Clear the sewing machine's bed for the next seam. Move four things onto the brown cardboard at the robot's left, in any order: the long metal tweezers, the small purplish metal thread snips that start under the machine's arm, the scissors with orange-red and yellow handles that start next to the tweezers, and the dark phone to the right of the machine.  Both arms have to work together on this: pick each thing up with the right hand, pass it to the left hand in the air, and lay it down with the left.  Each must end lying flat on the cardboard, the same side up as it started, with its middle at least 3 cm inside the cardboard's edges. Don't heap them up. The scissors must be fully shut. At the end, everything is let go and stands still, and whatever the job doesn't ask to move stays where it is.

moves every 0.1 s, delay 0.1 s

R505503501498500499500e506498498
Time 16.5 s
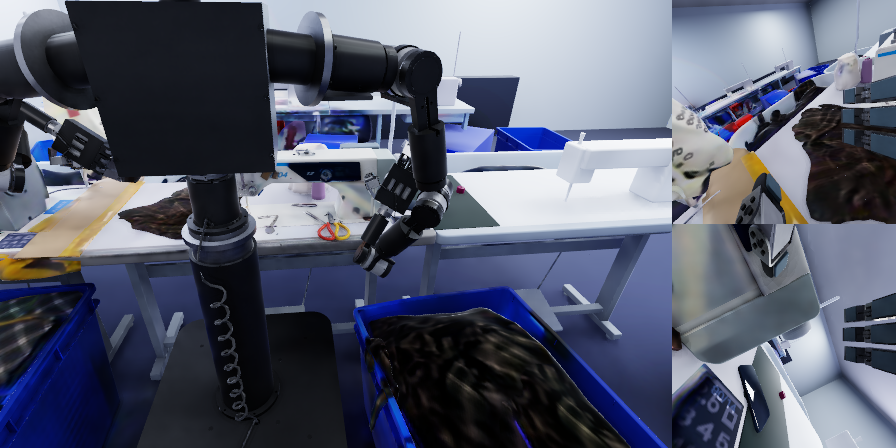C530 R542604530491535593408532478114e560599452 L312602537490537593599497512114e288588469

R517508504493498498500e521492494
R533516508486496495500e541483488
R545522509479494492500e558472485
R548524508474492490500e568460486
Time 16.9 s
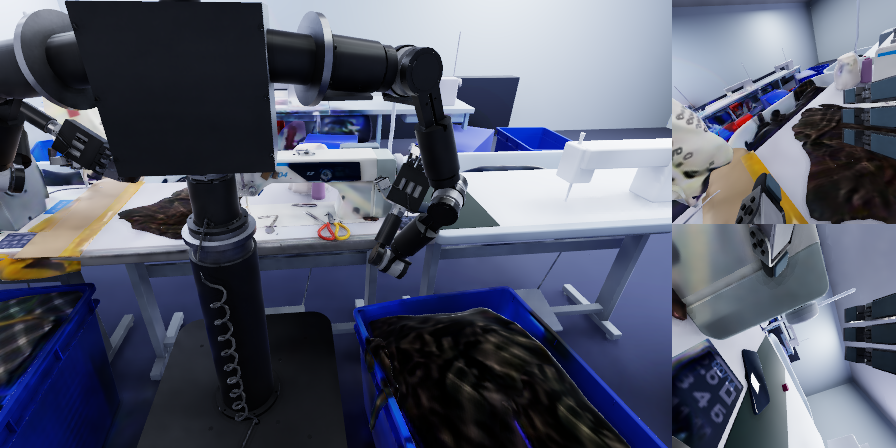C530 R552609533490550586411534470114e572594449 L312602537490537592599497512114e288588469

R545524506471490489500e570449491
R537523503470487488500e567440499
R526524497470485488500e559437506
R516523490471485489500e548438513
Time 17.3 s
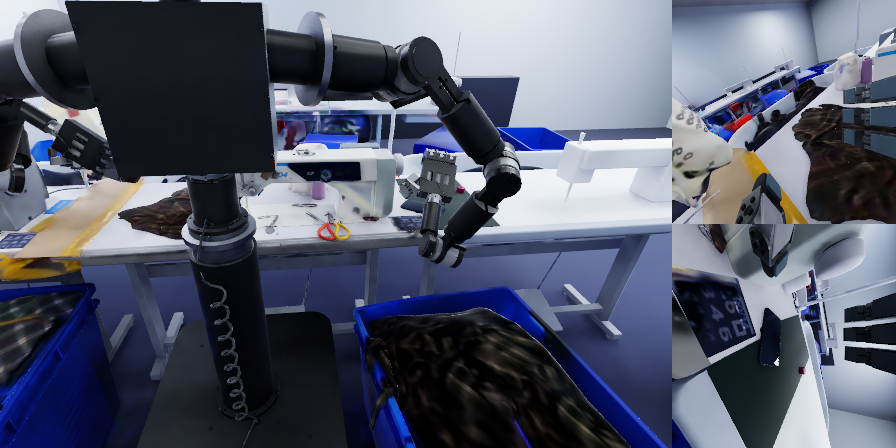C530 R570620534490583555424529442114e599573446 L312602537490537593599497512114e288588469

R506520487474487490500e536446517
R501515486480489492500e525457517
R498509490488492496500e513475512
R498503496495497499500e505490505
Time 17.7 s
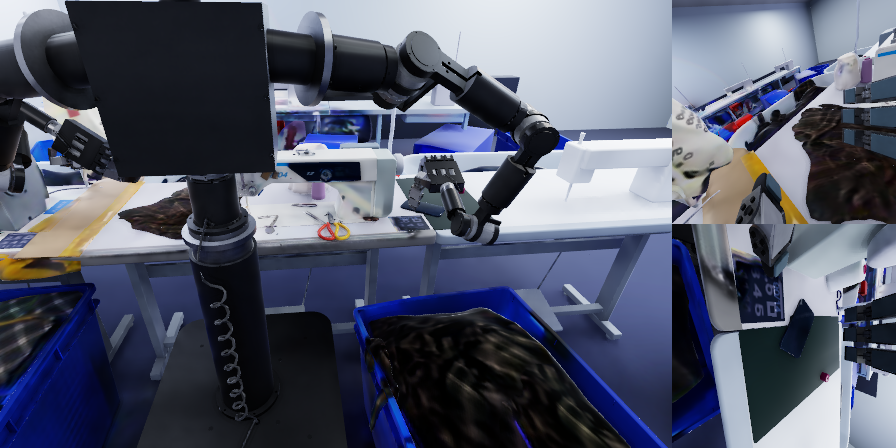C530 R574627530496597523439516423114e613552451 L312602537490537593599497512114e288588469

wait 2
R498500500
R498500500
hold
R500503505498499500500e502497506
R504510517491497498500e507487521
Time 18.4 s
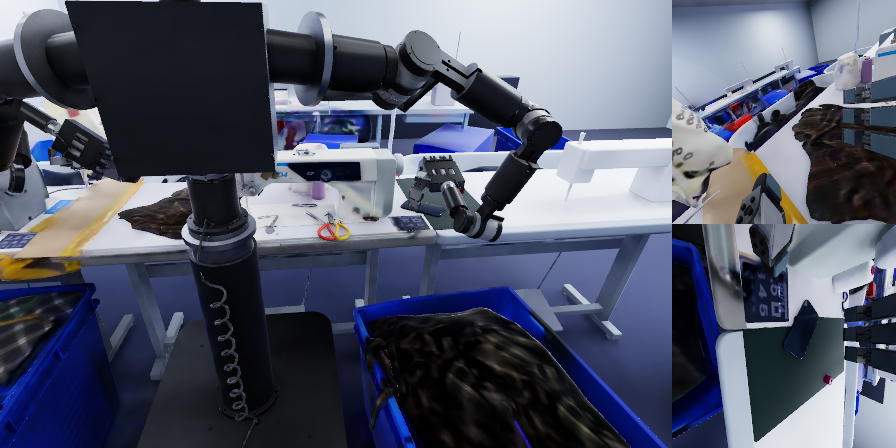C530 R574628530496598520440513421114e615549454 L312602537490537593599497512114e288588469

R507515528485495497500e512475535
R507515530481493496500e511467542
R506512524482494496500e508468538
R504506514488496497500e504477526
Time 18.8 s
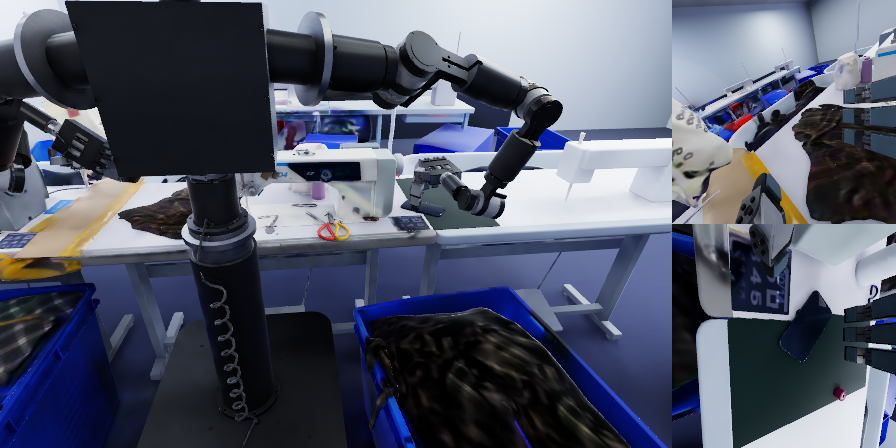C530 R576634540500600497446498416114e618540466 L312602537490537593599497512114e288588469

R502502506496499499500e501491511
R501500502
hold
hold
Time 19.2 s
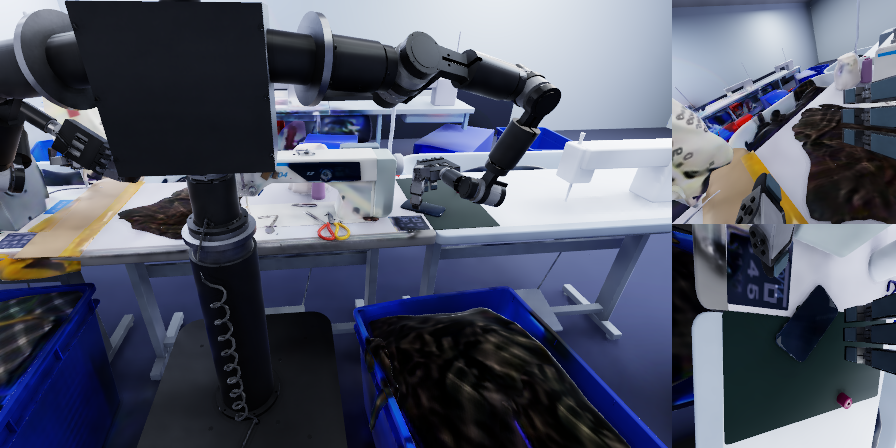C530 R577635542502599490448492415114e619536472 L312602537490537593599497512114e288588469

hold
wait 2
R498502500500500500481
R497505499500500500481
R497506499
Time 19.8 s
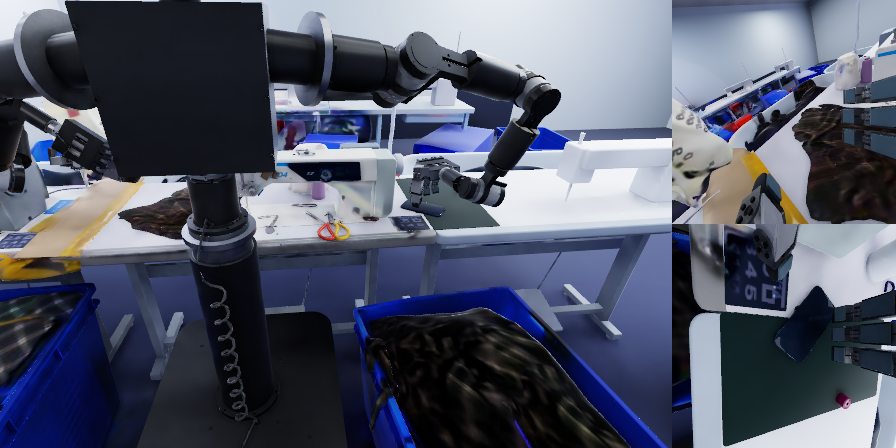C530 R576636543501600490448492415094e619536471 L312602537490537593599497512114e288588469

R497505500
R497505499
R497505499
R498503499
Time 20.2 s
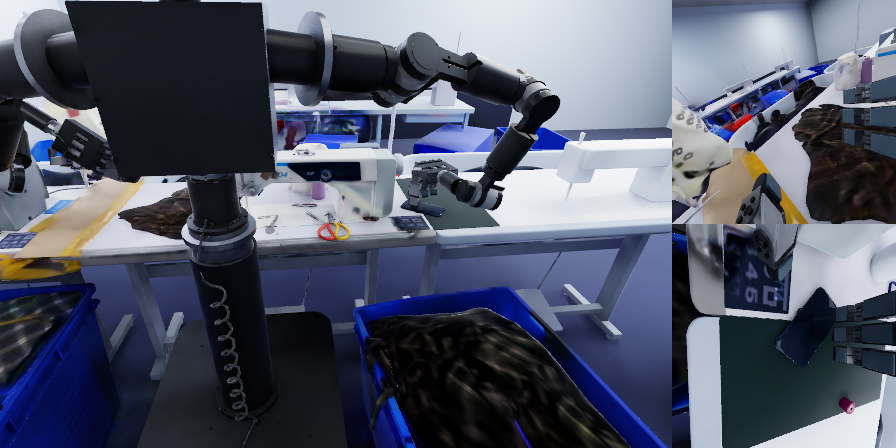C530 R575638542501600490448492415095e619539470 L312602537490537593599497512114e288588469

R499503500500500500491
R499503500500500500491
R499504499
R499503500
